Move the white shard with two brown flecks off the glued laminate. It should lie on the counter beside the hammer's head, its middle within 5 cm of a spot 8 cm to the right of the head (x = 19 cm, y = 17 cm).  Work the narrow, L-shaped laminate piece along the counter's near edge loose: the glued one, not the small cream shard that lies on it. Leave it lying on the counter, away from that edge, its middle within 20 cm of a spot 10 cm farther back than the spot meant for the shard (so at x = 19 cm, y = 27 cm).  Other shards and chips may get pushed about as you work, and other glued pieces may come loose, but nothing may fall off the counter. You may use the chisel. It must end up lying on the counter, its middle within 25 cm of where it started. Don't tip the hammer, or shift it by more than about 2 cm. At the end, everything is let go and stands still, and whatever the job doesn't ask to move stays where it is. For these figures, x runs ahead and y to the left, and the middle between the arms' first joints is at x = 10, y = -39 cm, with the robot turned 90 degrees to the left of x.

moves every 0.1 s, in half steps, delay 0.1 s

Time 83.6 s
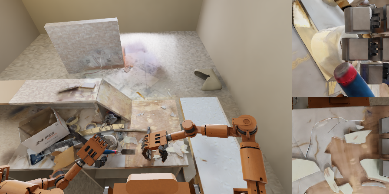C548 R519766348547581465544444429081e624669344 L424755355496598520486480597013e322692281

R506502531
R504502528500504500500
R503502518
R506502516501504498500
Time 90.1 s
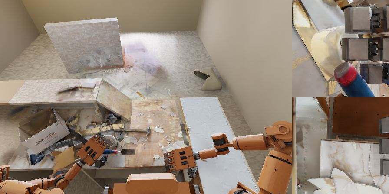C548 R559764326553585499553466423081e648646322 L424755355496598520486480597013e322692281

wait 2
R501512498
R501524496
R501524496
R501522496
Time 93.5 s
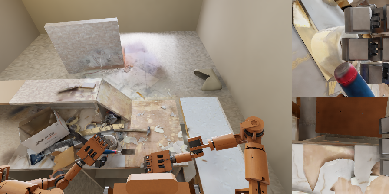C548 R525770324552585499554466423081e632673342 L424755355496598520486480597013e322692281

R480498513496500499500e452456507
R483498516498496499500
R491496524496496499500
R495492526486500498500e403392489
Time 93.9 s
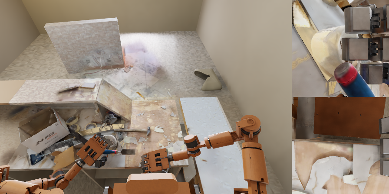C548 R521770325552585495554463424081e625666343 L424755355496598520486480597013e322692281

R496492530484500498500e388390483
R491486531485506500500e411420483
R496490530492500500500
R497494524490498499500
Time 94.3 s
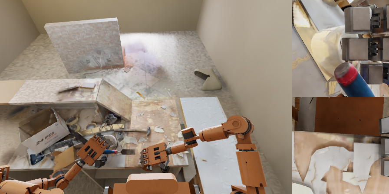C548 R520768331553584487553455428081e609651341 L424755355496598520486480597013e322692281

R498496529490498497500
R499496527490500497500
R501500519e491504502
R502490507496498499500e501498498
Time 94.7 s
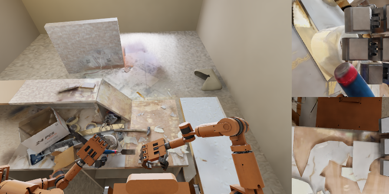C548 R520766335554582480552449432081e602648340 L424755355496598520486480597013e322692281

R500478500494498500500
R500482500
R499488496496500499500
R501492490
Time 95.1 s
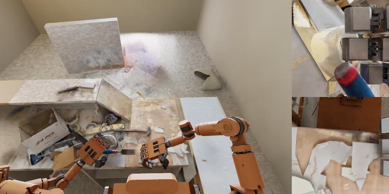C548 R520764335555581477552446434081e602647339 L424755355496598520486480597013e322692281

R499494487498500499500
R499494489
R499494489496500501500
R498496491e510504503
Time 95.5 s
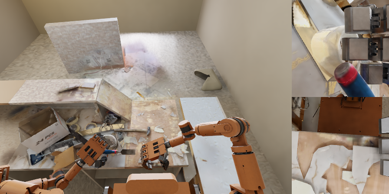C548 R520763334555580477552445435081e601646338 L424755355496598520486480597013e322692281

R500496492e512504503
hold
R498490491498500499500
R498482485
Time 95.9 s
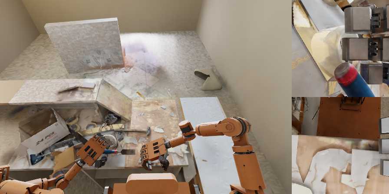C548 R520762332555580475552444436081e603646338 L424755355496598520486480597013e322692281

R498482485496500499500
R498490491
R499498498e506502502
Re508504502
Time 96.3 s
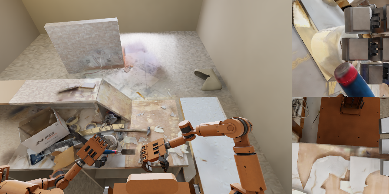C548 R520759329555579473552442437081e602644337 L424755355496598520486480597013e322692281

hold
hold
hold
R503512497501504504500
R506522493500510506500
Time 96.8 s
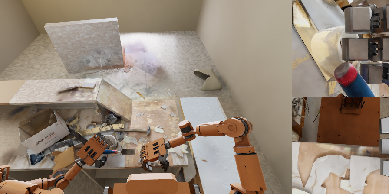C548 R520759330555580474552443436081e604645337 L424755355496598520486480597013e322692281

R505522491498512506500
R501524496499506504500
R499526498
R501526498
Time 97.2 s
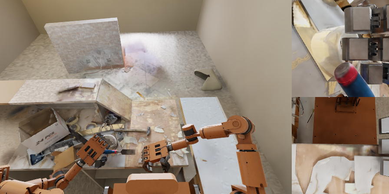C548 R521764329551581471551445434081e611651341 L424755355496598520486480597013e322692281

R501514511
R502504523
R504502530
R504502530
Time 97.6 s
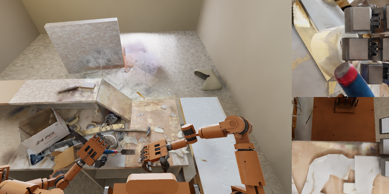C548 R520766331550581469551444435081e610654342 L424755355496598520486480597013e322692281

R503502520
R503502520
R503502526
R504502530
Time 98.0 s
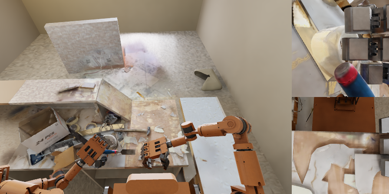C548 R520766335550581470551444434081e609653342 L424755355496598520486480597013e322692281

R505502520
R505502520
R504502524
R504502530
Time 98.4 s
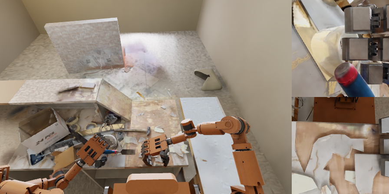C548 R521766340550581470551444434081e607653342 L424755355496598520486480597013e322692281

R503502520
R505502520
R505502524
R504502528
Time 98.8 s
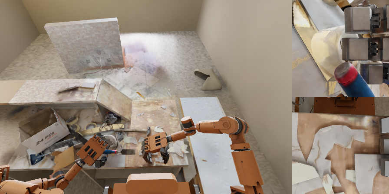C548 R521766345550581470551444434081e606654343 L424755355496598520486480597013e322692281

R503502520
R505502520 L510504501
R505502524 L523508500498500499500
R507502527 L529510500
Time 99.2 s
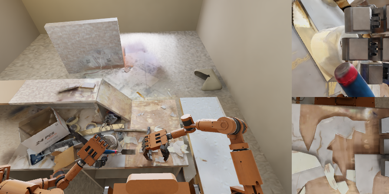C548 R522766350550581470551444434081e605655343 L425756356495598520486479597013e322692282

R505502520 L521506500496502499500
R507502521 L521506498
R508502523 L525508501496502501500
R509502527 L529510500
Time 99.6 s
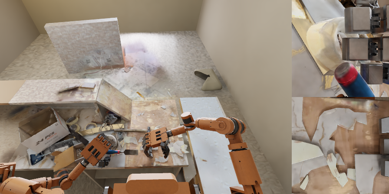C548 R523766355550581470551444434081e604656344 L430757356495598518487482597013e323696286

R507502519 L521506500
R507502519 L521506500496500499500
R510502524 L525508501
R511502528e509516505 L527510499496502499500
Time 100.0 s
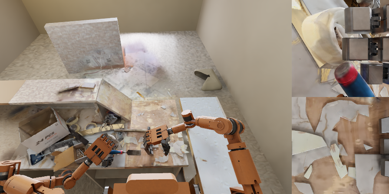C548 R524766359550581470551444434081e603658344 L435759356495599516487483598013e325699290

R507502519e509514505 L521508498
R507504521 L521506500498502499500
R510502524 L525508501496502501500
R511502526 L527510499
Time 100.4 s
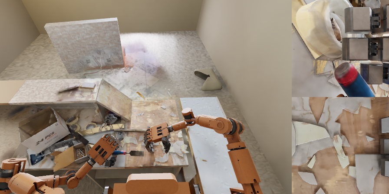C548 R525766363550581470551444434081e604660345 L439760356496599515489485598013e326703294

R507502519 L521508500
R504490509 L521508498496502499500
R501478502 L525508501
R502474501 L527510501496502499500e518512532
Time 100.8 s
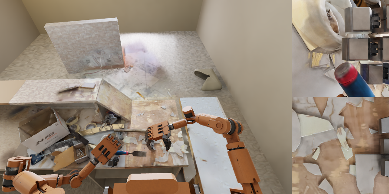C548 R527765367550581470551445434081e604661345 L445762356496599512490487599013e329707298

R500480500 L521508500e513506527
R499490502502502501535 L518510501496500501500
R497494503501502502535 L521516500496500501500
R496494505503502503511 L521520500494502500500
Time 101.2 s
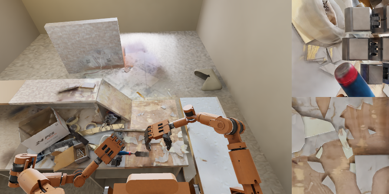C548 R528762367551581471550445434104e604658344 L448764356496599510490489599013e332709302

R497498503 L515514500
R497496503501502502500e516504501 L510516501496500501500
R496496505503504503500e521504500 L512522501495502503500
R498496508503504503500 L512526501495502503500e515506521
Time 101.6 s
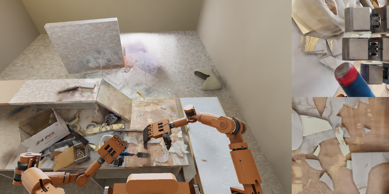C548 R526761368548583472551448431114e606658344 L452768356495600506491493599013e334712305

R499496504 L508520500e512502518
R499496504501502502500 L508518500496500501500
R496496505503502503500 L508524502493500502500
R496494505505502504500 L508528500493502502500
